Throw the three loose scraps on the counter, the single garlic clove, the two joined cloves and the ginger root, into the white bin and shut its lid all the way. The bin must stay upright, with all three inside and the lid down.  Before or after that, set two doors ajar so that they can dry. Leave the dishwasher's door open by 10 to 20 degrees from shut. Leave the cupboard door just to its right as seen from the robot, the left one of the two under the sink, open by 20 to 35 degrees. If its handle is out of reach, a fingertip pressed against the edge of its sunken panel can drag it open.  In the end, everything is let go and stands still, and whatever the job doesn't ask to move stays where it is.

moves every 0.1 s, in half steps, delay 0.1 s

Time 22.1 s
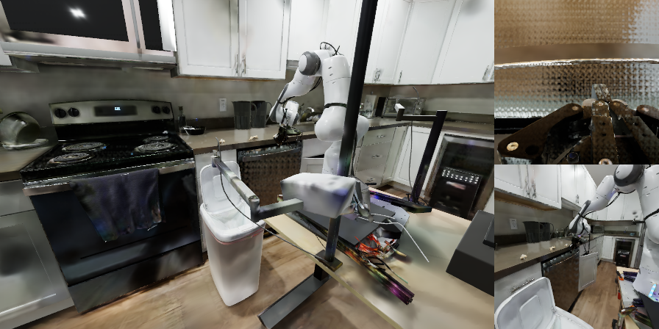C520 R559597614482594528412497453000e585467506

R492496495
R492496495499502496500
R492496495
R496494498498504497500
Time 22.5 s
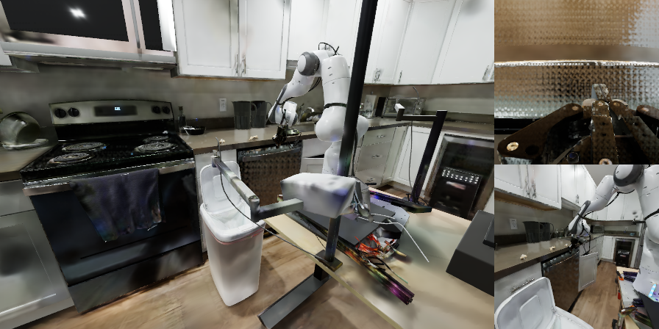C520 R556598613484595527413499450000e584467506

R500492500
R506490501499506498500
R507490503500506500500
R507490503498508501500
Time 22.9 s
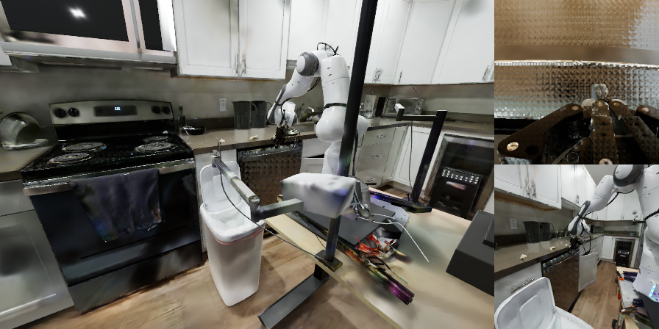C520 R555599612485595527414501449000e583467506

R507490503498508501500
R506490501498506501500
R503492501
R501494497
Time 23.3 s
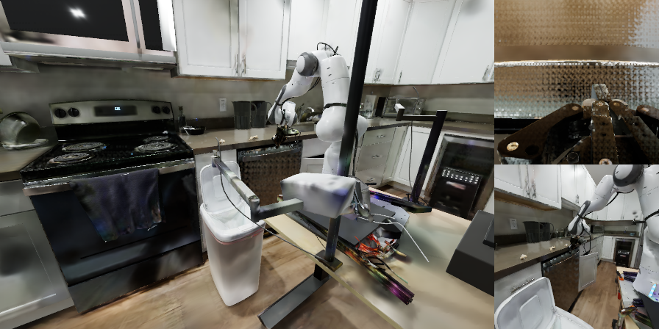C520 R556598613486595527412500452000e582467506

R499494496
R499496496
R499494496
R501496497
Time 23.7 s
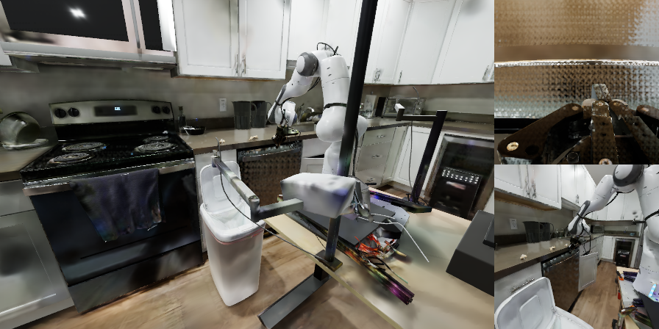C520 R556598613485595527412500452000e582467506

R501496497
R501498497
hold
hold
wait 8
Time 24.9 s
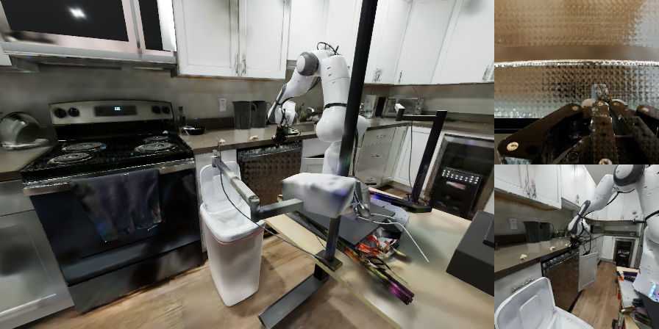C520 R556597612485595527412500452000e582467506

R498506504
R497514507
R493534514
R488554522
R486568526
R486576533
R489572534
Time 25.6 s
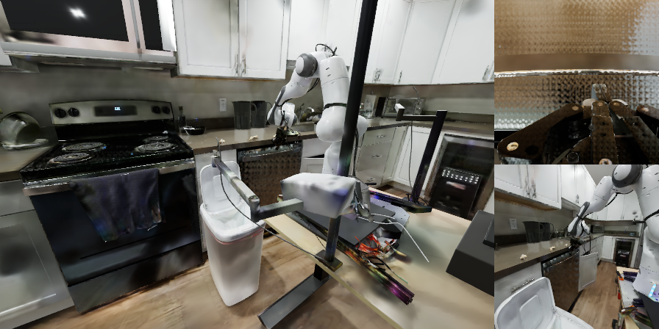C520 R556602612486596525412500452000e581469508

R492566532506500501500
R497548521506500501500
R504538507
R519532478500500500500
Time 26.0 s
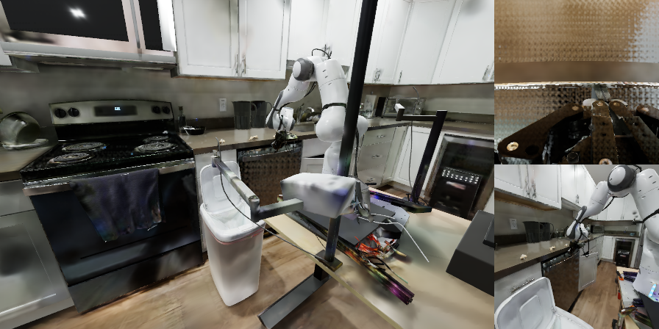C520 R555608613486596526412500452000e580472512

R533530452496500498500
R549532425492500495500
R561534400487500494500e525476476
R561534400487500494500e525476476
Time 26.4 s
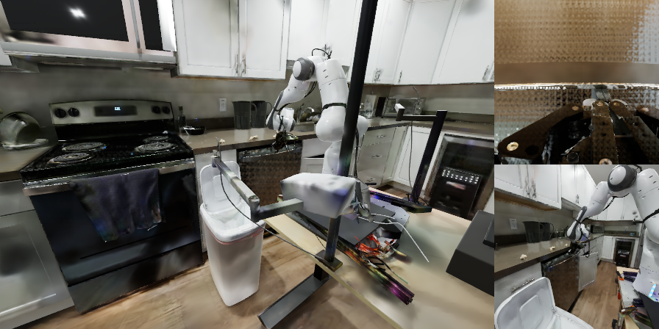C520 R556609611487596526412501452000e580472511

R566538393486498493500
R567538390486498493500
R560534401488498493500
R559534400488498493500
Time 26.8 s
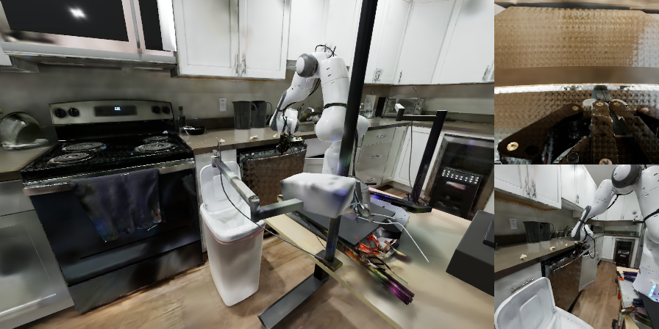C520 R563612599489597520412500453000e583468507

R560534399488498493500
R557530408490498492500
R558530405490498492500
R559530404491496494500
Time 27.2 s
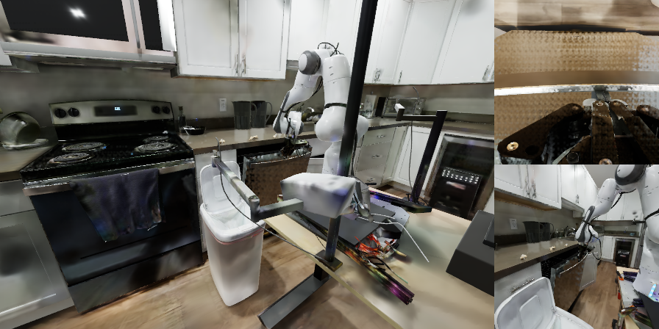C520 R570616585492599514412499453000e585466504

R549524425494498494500
R543522434495498496500
R538518444
R533492455
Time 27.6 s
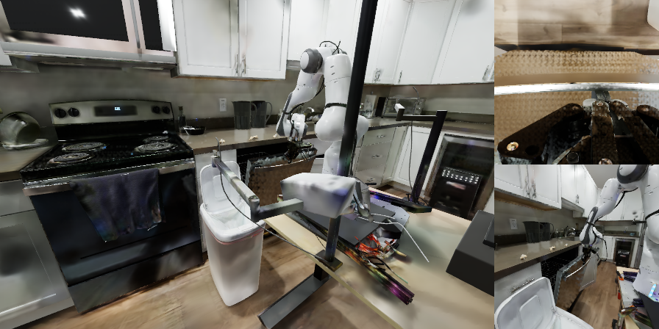C520 R575619576494599510412499453000e586464502

R529468460
R526416466502498499500
R524374470
R517342467497502499500
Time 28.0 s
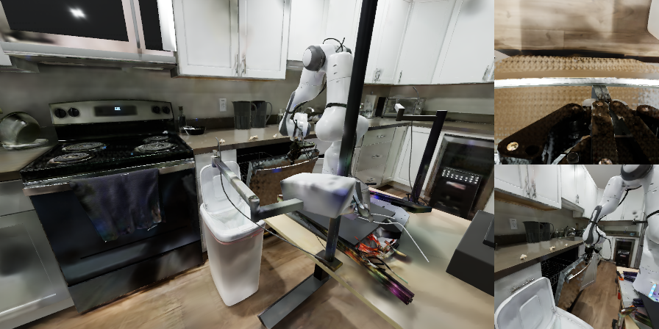C520 R579615572496599510413501451000e589461496

R507324467
R503342472498504504500
R502366477
R503416486
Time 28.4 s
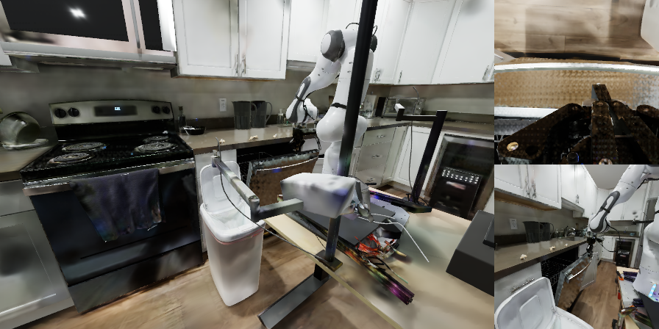C520 R581591567496600507413500450000e602454475

R505454497
R507482503
R505494508
R505496511
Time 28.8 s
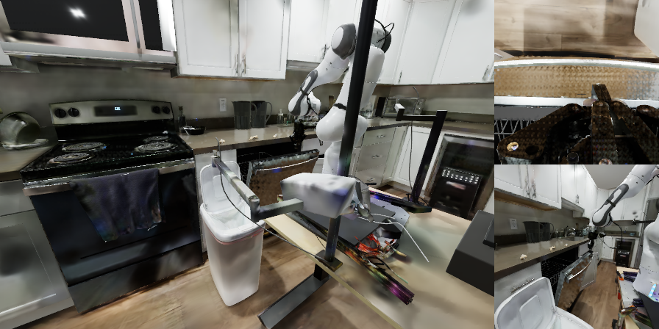C520 R581586565495600507413499450000e607453467

R506494513
R504494514
R503494512
R499496510
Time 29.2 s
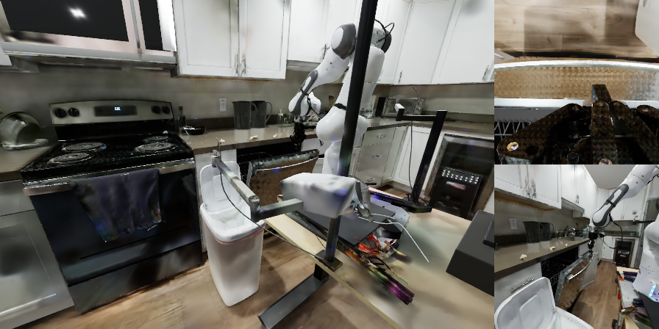C520 R581586566495600507412500452000e607453467

R498498508
R498500504
hold
hold
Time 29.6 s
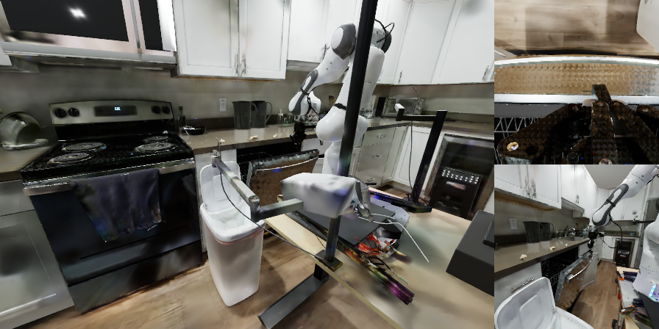C520 R581585567495600508412500452000e606453467

hold
hold
hold
hold
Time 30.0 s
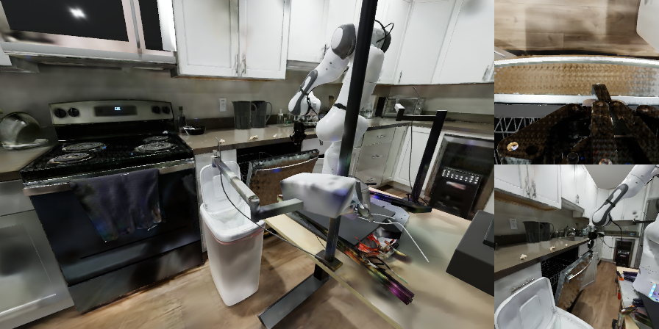C520 R581585567496600508412500452000e606453467

hold
hold
hold
R495490508500502500514
R492482517500504500506
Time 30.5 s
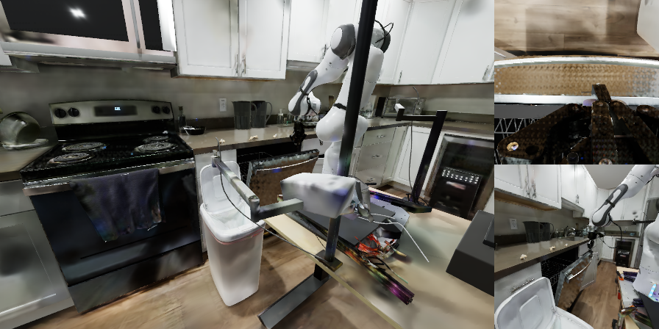C520 R581585567496600508412500452003e606453468

R481458544499508498520
R470440565497510499512
R460426588496514498530
R452424603494516499520
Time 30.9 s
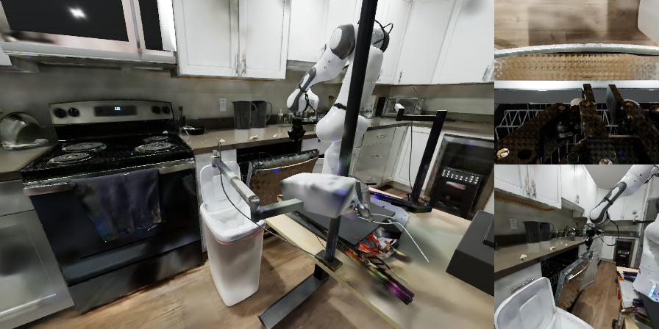C520 R579577574497600507410501456027e604454470

R448442603494516499520
R447460602494516502510
R447478592494514502508
R447492592494514502500
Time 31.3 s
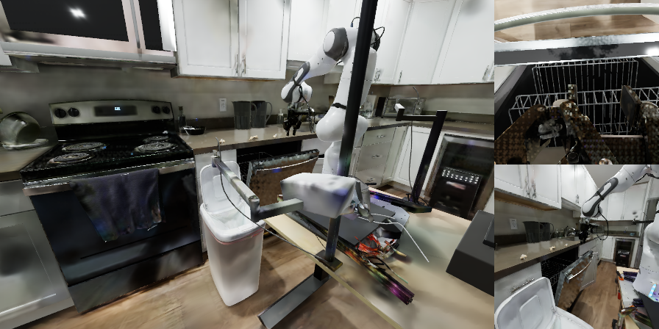C520 R573568588499600507407502463047e600454477

R446498593494514502500
R444500594494512502500
R444500597494512502500
R442502598494514502500
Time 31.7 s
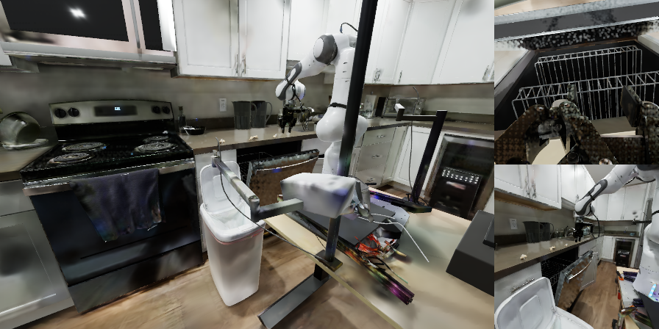C520 R568566600500600505405502469047e594457488

R443502599494514502500
R444502597494512502500
R448504589495512503500
R453504578495510503500
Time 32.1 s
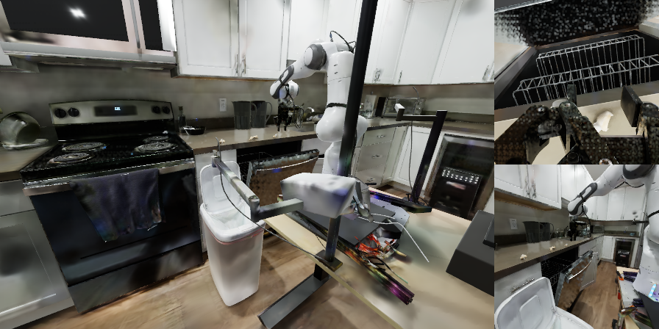C520 R562565611501600503403502474047e588462498

R459504565497508502500
R464504555497506502500
R473504539498504504500
R476504532498504504500
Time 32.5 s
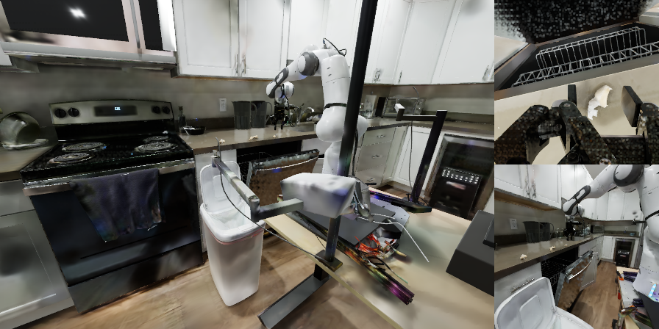C520 R558565621502600501402502478047e584467506

R480504528498504504500
R479504526498504504500
R479504526498504504500
R478504524499504506500
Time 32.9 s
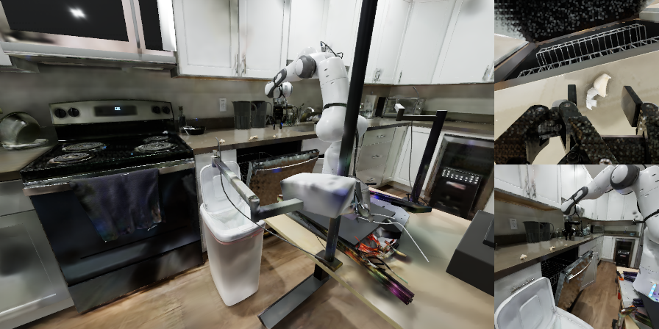C520 R556564624502600501402502480047e582470509

R479504523
R481506519
R484506513
R485506510
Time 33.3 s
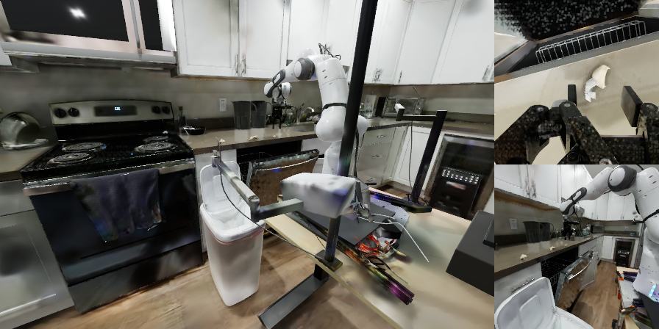C520 R556564626502600501402502481047e582471511

R486506504
R486506504
R487506502
R487506502
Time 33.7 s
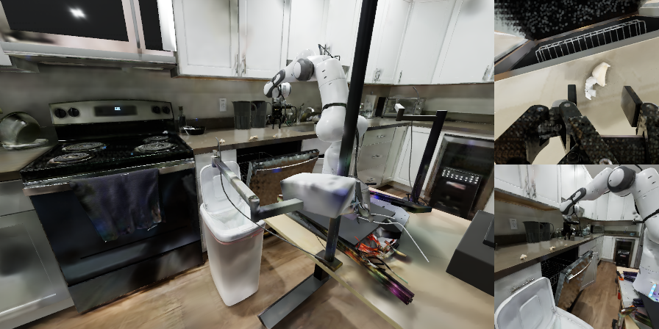C520 R555564627501600501402502481047e581472512

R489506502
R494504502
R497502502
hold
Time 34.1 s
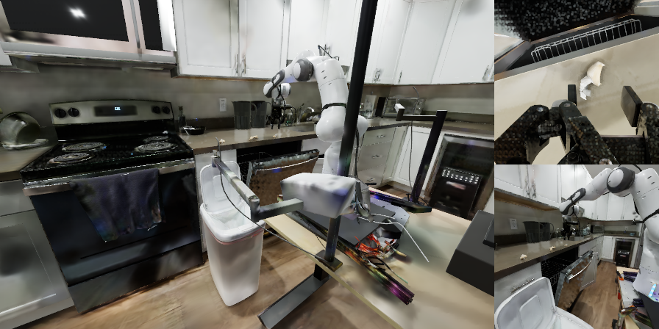C520 R554565627500600500402500482047e581472512

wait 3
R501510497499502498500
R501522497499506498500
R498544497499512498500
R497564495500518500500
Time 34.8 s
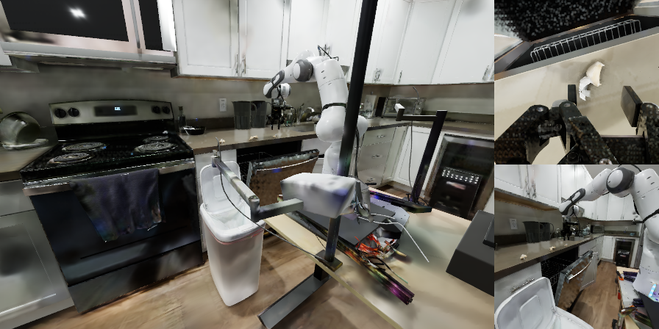C520 R554567627500600499402500483047e581473513

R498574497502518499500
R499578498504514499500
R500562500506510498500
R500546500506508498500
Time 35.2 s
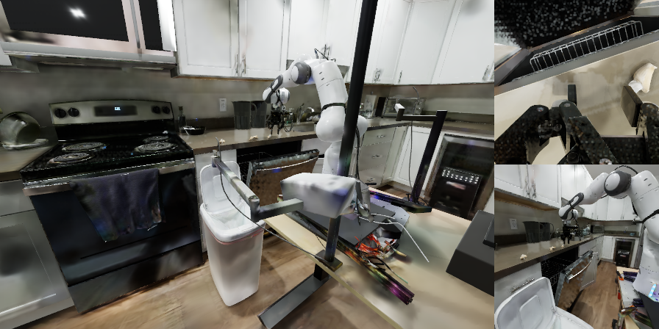C520 R553577626500600498401500487047e579475515

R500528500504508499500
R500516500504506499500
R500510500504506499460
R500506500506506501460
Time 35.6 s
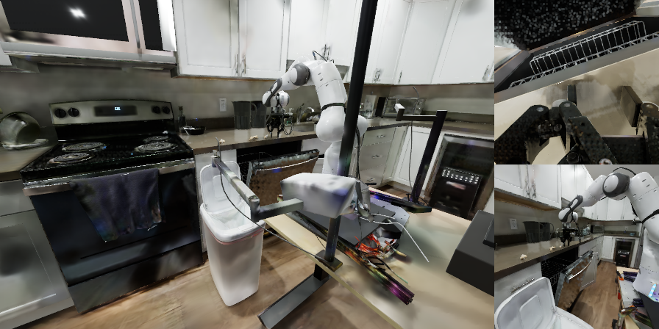C520 R553581626500600498401500488043e578476516

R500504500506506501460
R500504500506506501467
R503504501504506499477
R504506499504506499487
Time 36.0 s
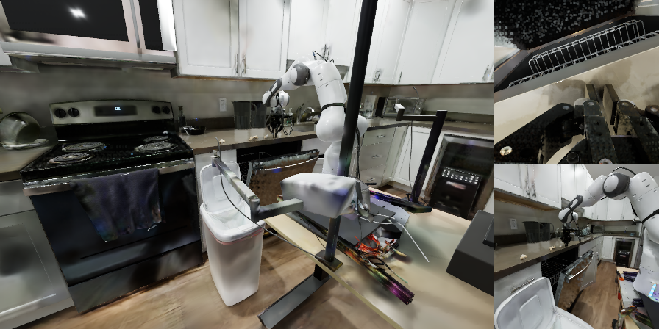C520 R553581626500600498401499488008e578476516

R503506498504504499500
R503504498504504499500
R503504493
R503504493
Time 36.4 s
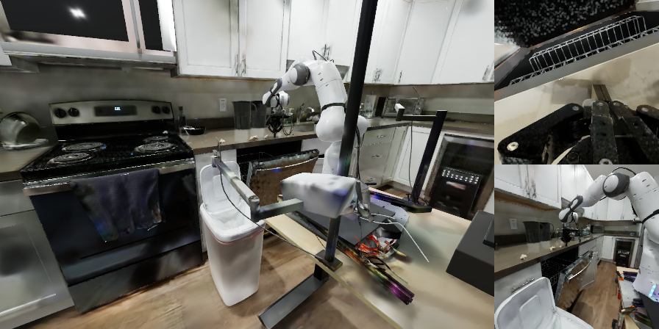C520 R553581627499600500401499489000e578476516

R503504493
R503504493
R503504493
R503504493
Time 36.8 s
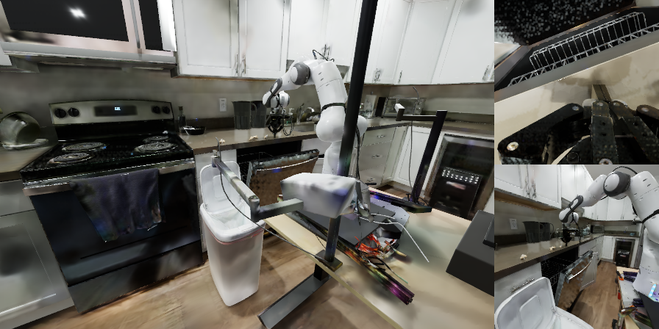C520 R553581627499600501400499490000e579475515

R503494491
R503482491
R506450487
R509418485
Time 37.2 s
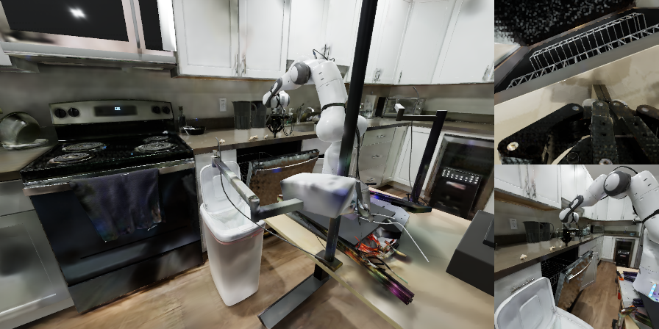C520 R553581626499600501400499490000e579474514

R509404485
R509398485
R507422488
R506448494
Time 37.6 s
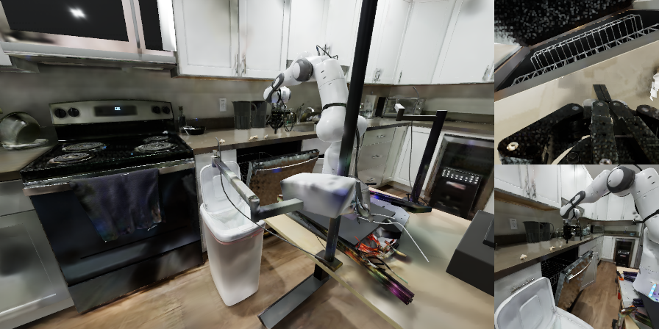C520 R554570624498600501400499491000e580472511

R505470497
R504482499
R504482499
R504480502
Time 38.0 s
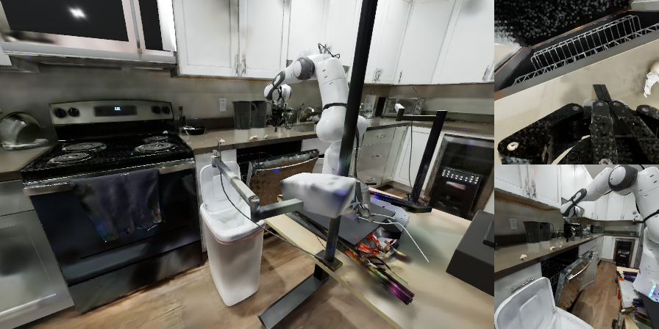C520 R554569623499600501400499490000e581470510

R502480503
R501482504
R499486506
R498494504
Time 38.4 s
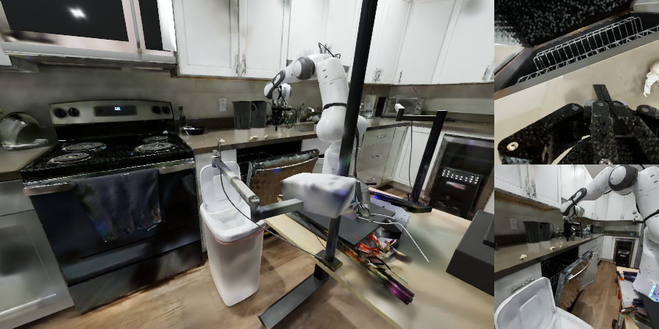C520 R554566623500600500400500490000e581470510

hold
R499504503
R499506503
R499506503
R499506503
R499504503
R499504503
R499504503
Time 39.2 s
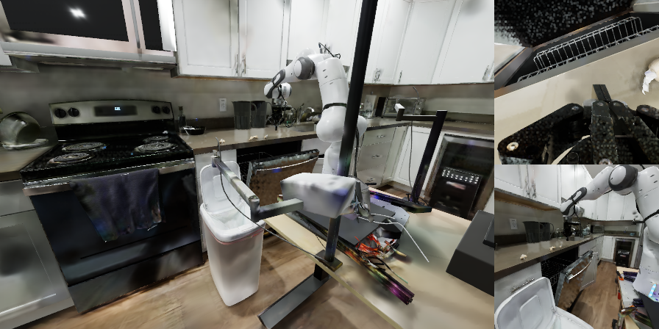C520 R554566624500600500400500490000e581470510

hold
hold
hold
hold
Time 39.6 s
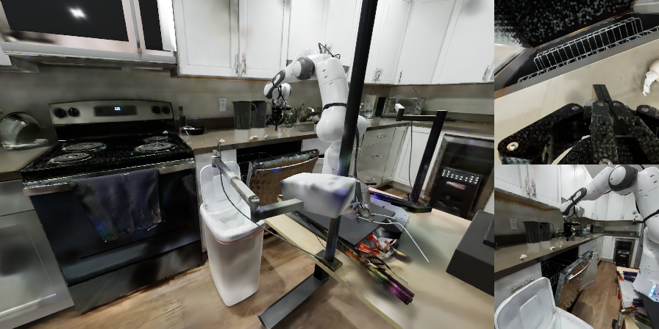C520 R554566624500600500400500490000e581470510

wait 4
R492502498500502500514
R483504497500504500505
R460506490500506500516
R440510484500510500508
